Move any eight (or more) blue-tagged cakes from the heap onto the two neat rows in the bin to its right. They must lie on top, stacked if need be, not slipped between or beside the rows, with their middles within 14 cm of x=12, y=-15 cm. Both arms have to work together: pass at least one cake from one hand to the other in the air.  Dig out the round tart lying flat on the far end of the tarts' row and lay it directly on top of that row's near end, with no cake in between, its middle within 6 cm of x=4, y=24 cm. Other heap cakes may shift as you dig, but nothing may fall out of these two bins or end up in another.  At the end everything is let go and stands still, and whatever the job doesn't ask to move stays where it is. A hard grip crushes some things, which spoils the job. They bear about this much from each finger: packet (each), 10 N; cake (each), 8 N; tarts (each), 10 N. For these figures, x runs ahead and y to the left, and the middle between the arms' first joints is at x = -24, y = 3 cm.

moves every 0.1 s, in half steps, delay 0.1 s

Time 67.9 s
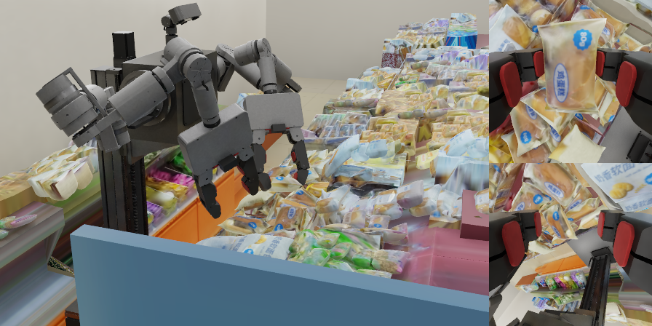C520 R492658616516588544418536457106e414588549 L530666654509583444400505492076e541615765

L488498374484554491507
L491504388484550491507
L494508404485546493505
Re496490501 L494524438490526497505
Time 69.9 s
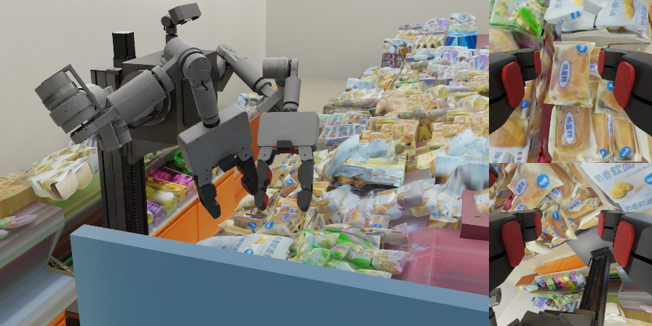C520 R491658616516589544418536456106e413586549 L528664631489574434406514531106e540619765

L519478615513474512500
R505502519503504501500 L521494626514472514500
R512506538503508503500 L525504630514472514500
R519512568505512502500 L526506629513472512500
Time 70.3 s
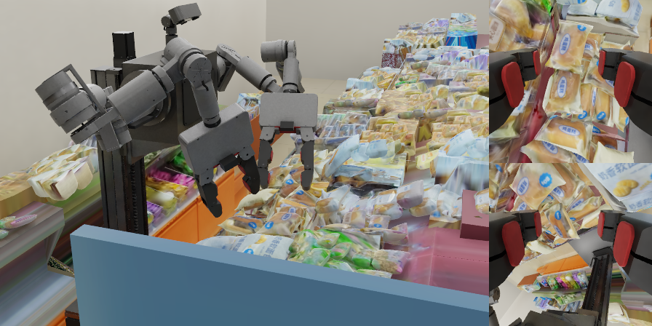C520 R493658620517588545416537459106e414585549 L533661657494579439401502513106e546618775

R523516590506516504500e522480507 L528506628513472512500
R528518609508520505500e536472512 L526506629514474514500
R534518620508520505500 L528506628514474514500
R534520626508520505500 L530506627514472514500e512514551
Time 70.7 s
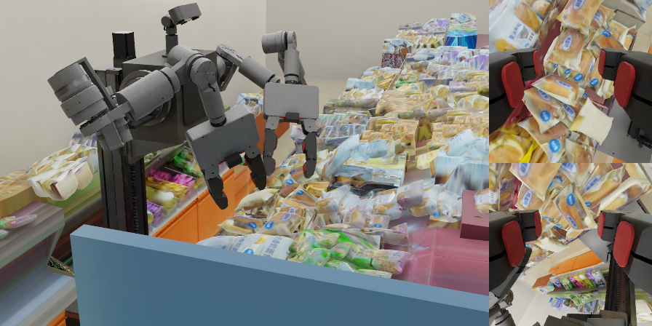C520 R499662642520586547410535474106e422582552 L538662684497585447401492492106e551620787

R534520626508522505500 L530506626511472513500e509514548
R532520627508522505500 L532506627511472513500
R533522624508520505500e580454549 L530506627514472514500
R531522625508520505500e581444564 L530506627514474514500
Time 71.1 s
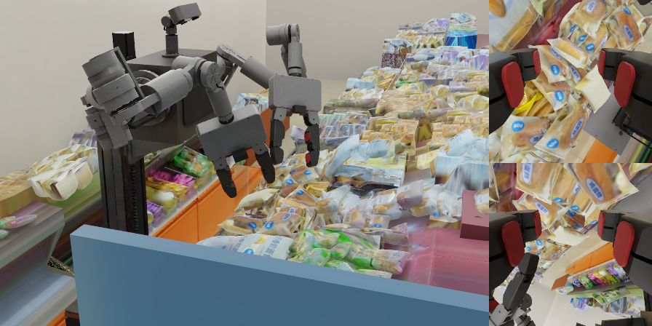C520 R506667669523584549405531492106e438575560 L545664712498589454406483470106e554621800

R533520624508522504500 L530506627514474514500
R532520627508520504500 L532504627514472514500
R530522627508520505500 L534504626514472514500
R530524627508520505500 L533506624514474514500
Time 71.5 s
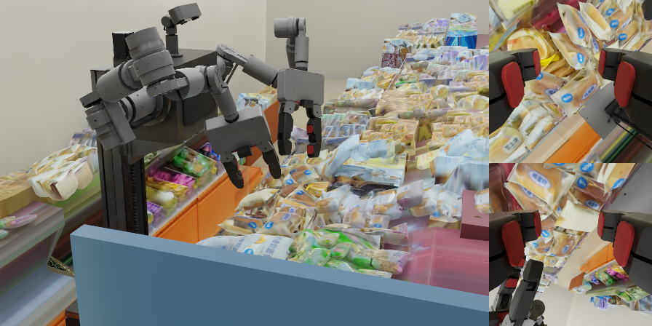C520 R514671695529582549404528510106e456567577 L552665738497593463416478450106e555619816

R530524627508520505500 L534504626514472514500e493472607
R528522628508520505500 L538506625513472512500e486466612
R530522627508520505500e561510625 L540506626511472513500
R527526614506518504500e551522613 L535506613511474513500
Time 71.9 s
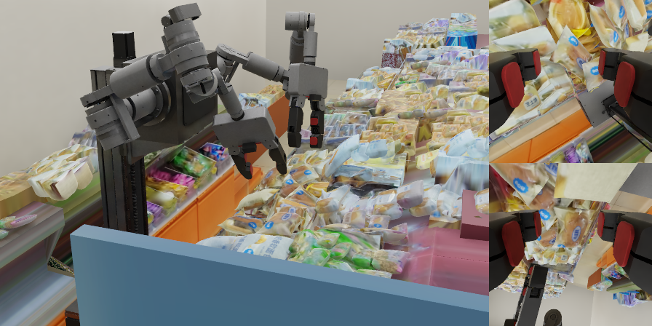C520 R522675722534580549406522527106e471568600 L560666765495595471431475432106e553614835

R526530599506516504500 L531506601511478513500
R518534566503508503500 L525504574507484508500e481470558
R512534538 L516504549506488504500e483470551
R508520516 L506502523503494503500
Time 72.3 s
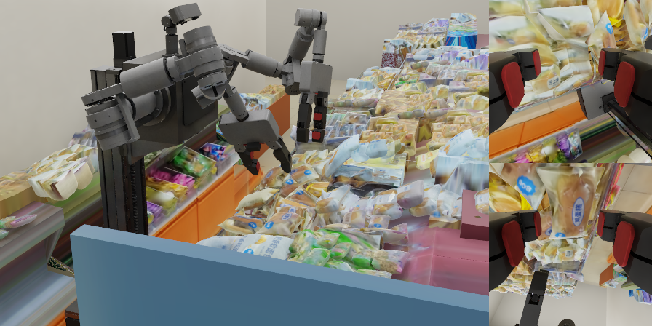C520 R526682737535580549408519535106e478573615 L566667783492597476442476422106e550611845

R501504504e506516500 L502500506
Re504512494
hold
hold
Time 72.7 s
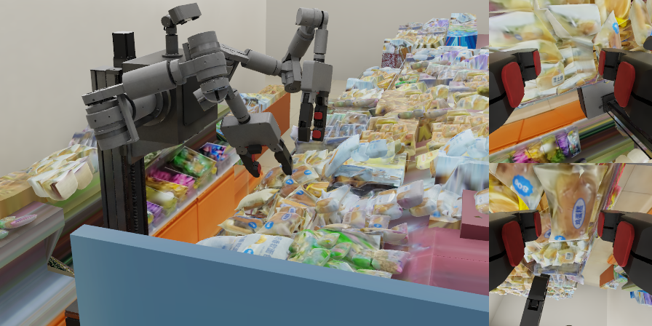C520 R527683737535580549408519535106e480576617 L566667783491597477443476421106e549609848

hold
R502506506
R505514509
R502510506
R504508505e508524499
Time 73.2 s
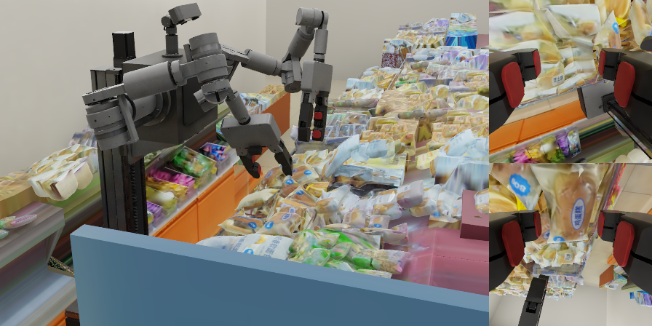C520 R527684738535580549408520535106e480578618 L566667783491597477443476421106e549609848

R505512509e511532502
R502508506
R502508506
R505514509
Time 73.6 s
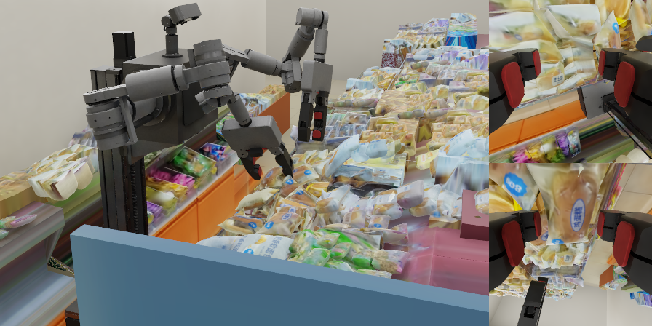C520 R528686740535580549408519535106e482582618 L566667783491597477443476421106e549609848

R503508508e507526502
R502506506e506528500
R505512507
R505512507
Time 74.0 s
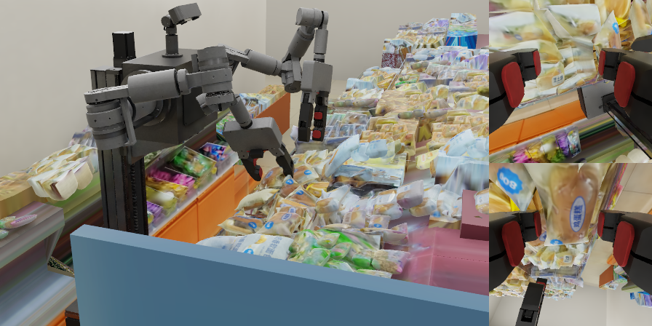C520 R529688741535580549408519535106e483586619 L566667783491597477443476421106e549609848

R502510506
R504508505
R504508505e504530500
R503510508e506534500
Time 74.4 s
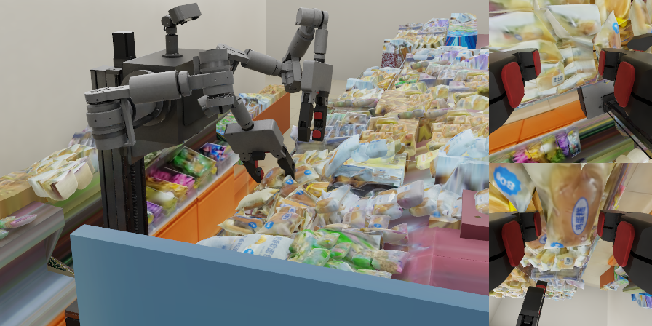C520 R530691742535580549408520534106e483588621 L566667783491597477443476421106e549609848

R502510506
R504510505
R505510507
R501504504
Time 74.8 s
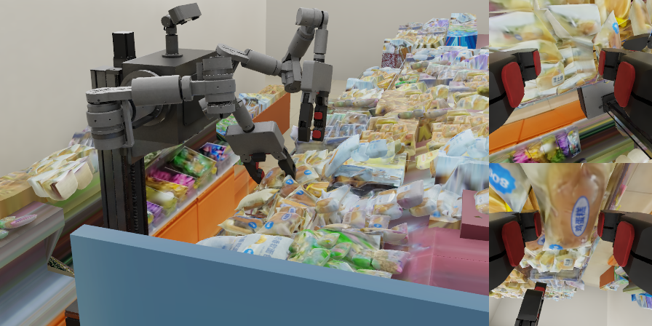C520 R531693743535580549408520535106e484592621 L566667783491597477443476421106e549609848

Re501514497
Re501514497
hold
hold
